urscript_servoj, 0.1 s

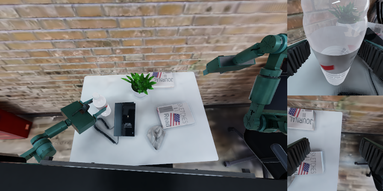R joints -69 81 105 -119 10 120 -5, 518 -331 266, 38 7 -92, 18 -98 0, 80. L joints 110 80 -68 -93 -2 0 0, 359 261 132, 73 -59 -34, -63 -77 -1, 80. Torso joints 17. Base. Head 3 62. Camera 61 4 818, 47 2 -88, 6 -100 1
servoj([-1.1985, 1.4051, 1.8313, -2.0798, 0.1705, 2.0876, -0.0889]) # right
rq_move(0) # right
servoj([1.9184, 1.3912, -1.1790, -1.6196, -0.0279, -0.0060, -0.0051]) # left
rq_move(0) # left
set_torso([0.017])
set_base([0.000, 0.000, 0.0000])
set_head([0.0502, 1.0797])

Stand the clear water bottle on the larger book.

servoj([1.8826, 1.4059, -1.1733, -1.5925, -0.0290, 0.0048, -0.0050]) # left
rq_move(3) # left
set_base([0.000, 0.000, 0.0003])
set_head([0.0495, 1.0773])
